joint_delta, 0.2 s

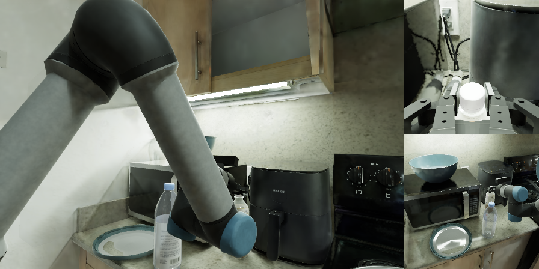R joints -205 -61 120 -217 -75 -6, 691 -96 211, 92 -13 -36, -14 -99 0, 27. Camera -25 -314 368, 89 45 5, 45 -89 1

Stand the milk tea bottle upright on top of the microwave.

R497477497526502499473
